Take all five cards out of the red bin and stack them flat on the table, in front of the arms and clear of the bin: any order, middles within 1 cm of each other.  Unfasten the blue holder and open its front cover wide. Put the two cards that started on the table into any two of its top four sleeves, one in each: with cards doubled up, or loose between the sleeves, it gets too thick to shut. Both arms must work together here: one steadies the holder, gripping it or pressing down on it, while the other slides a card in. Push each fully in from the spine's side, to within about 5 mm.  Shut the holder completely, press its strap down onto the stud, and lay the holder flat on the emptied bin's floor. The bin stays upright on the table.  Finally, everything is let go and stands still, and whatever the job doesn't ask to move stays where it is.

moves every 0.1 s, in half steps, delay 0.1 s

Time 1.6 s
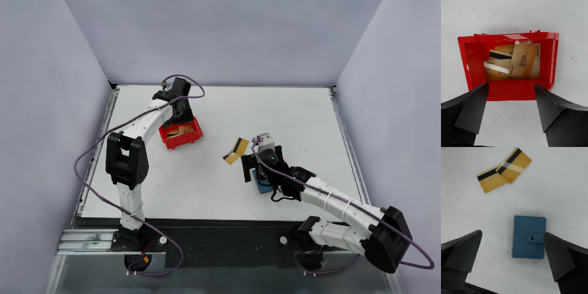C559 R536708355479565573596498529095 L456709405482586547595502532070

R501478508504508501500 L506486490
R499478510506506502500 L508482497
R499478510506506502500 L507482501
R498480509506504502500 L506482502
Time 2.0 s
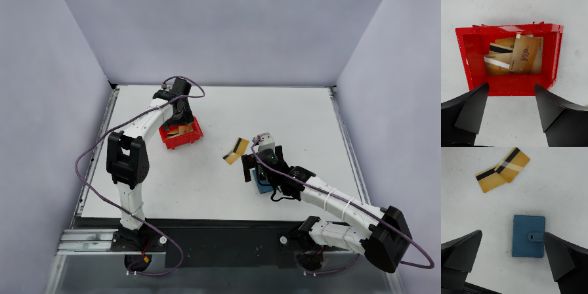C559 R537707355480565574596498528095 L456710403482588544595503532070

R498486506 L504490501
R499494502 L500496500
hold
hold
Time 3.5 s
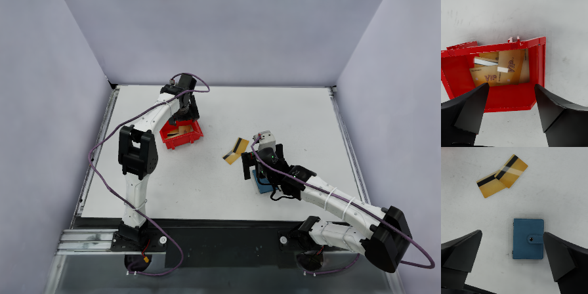C559 R536705356481563575597498526095 L462716411487590541597503524070

L490580502492512503500
L487572502496508502500
L486570498496504502500
L484558500495504503500
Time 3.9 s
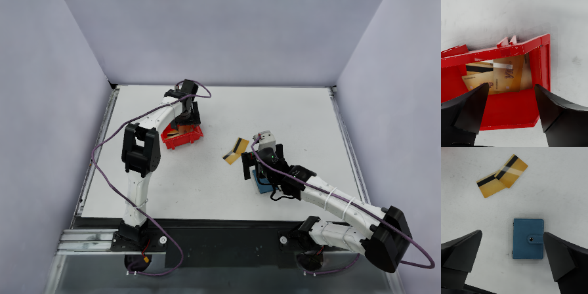C559 R536705356481563575597498526095 L462724411488592538598505519070

L484546500
L484536500
L484532497
L484530497
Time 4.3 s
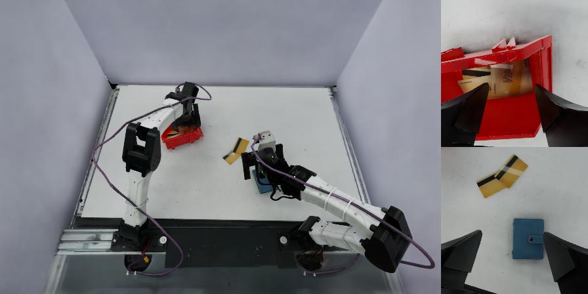C559 R536705356481563575597498526095 L462727411489592538598505518070

L484530494
L488524492
L494514495
hold
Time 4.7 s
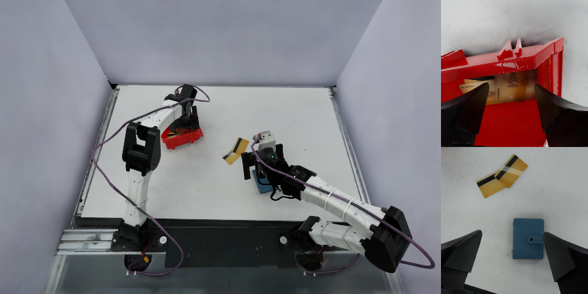C559 R536705356481563575597498526095 L460731411487592536598507517070

L503496500
L503496500
L501496498
L501496498
L501496498
hold
L501496498
L501496498
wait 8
L501508498
L501520498
L500526497
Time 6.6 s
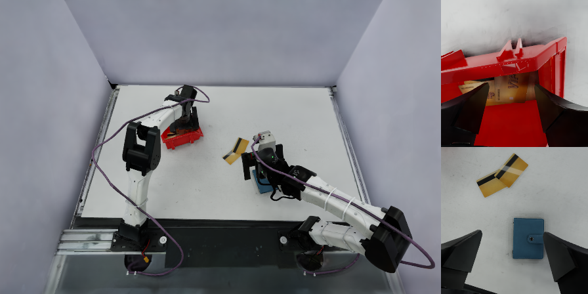C559 R536705356481563575596498526095 L460732410487593535598507517070

L500526497
L500520500
L500520500
L500518500
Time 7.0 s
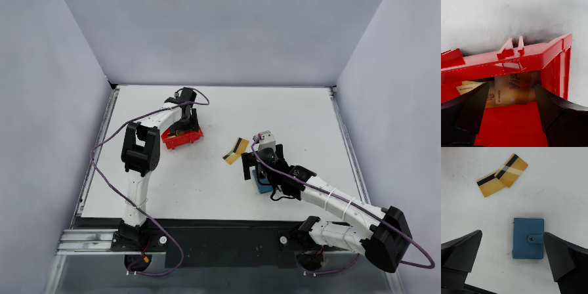C559 R536705356481563575596498526095 L460733410488592537598506517070

L500520500
L498518499
L498518499
L500518497499500502485
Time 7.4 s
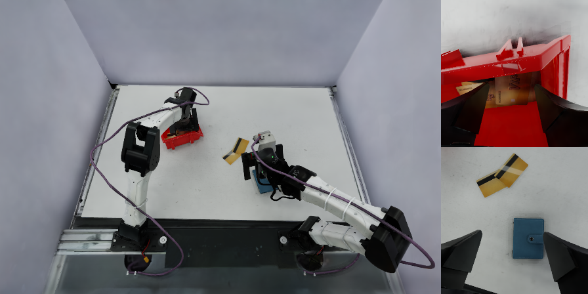C559 R536705356481563575596498526095 L460733410488592537598506517070

L500518497499500502485
L498518496497498503484
L495520493496498502493
L495520493496498502492
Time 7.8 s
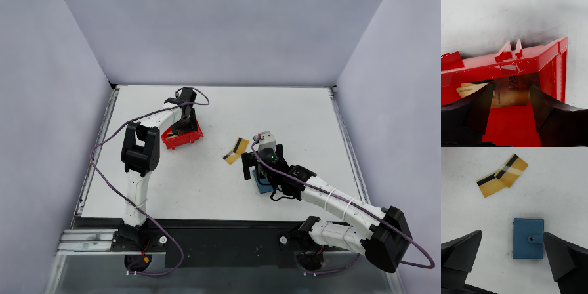C559 R536705356481563575596498526095 L460733411488592539598505517054

L495520493496498502493
L497502492496500502494
L497486492496500502494
L497448492496500502504
L498412493
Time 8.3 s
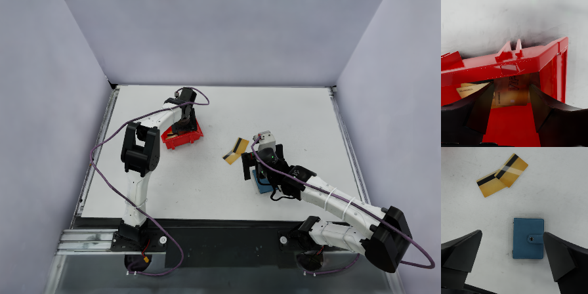C559 R536705356481563575596498526095 L460733411488592538598505517053

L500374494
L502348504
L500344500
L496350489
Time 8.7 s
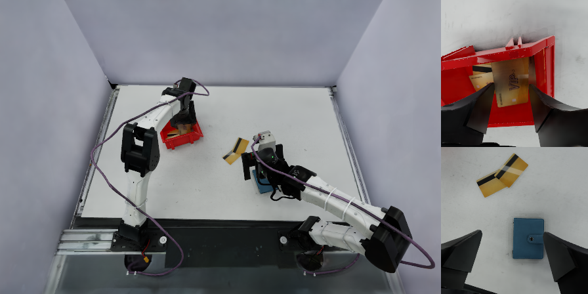C559 R536705356481563575596498526095 L460719412488592538598506517050

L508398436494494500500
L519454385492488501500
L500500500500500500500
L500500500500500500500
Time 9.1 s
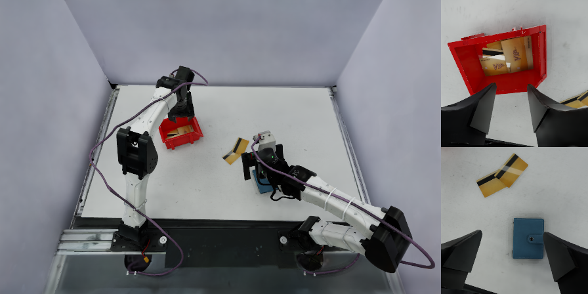C559 R536705356481563575596498526095 L461706404488593535598506518047

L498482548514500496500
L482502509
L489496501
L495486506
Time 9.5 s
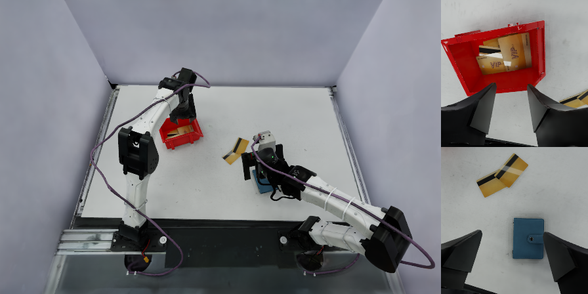C559 R536705356481563575596498526095 L462707406489592537598505518047

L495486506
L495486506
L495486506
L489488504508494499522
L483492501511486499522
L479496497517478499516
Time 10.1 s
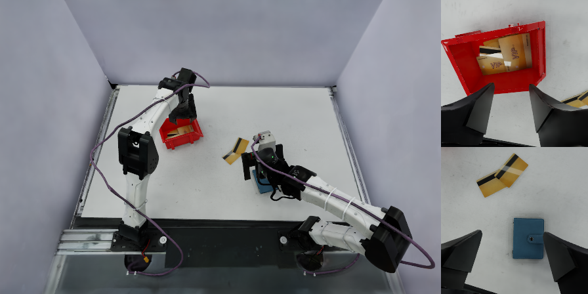C559 R536705356481563575596498526095 L462707406488592537598505519061

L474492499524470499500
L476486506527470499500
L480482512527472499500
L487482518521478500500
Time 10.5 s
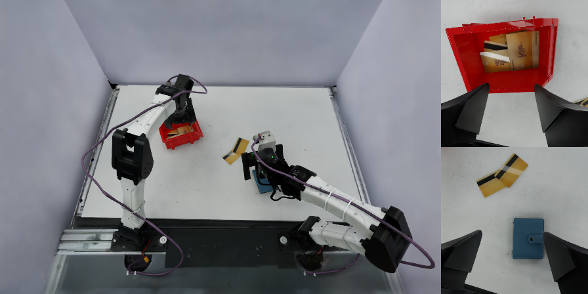C559 R536705356481563575596498526095 L459709403485591540596504527069

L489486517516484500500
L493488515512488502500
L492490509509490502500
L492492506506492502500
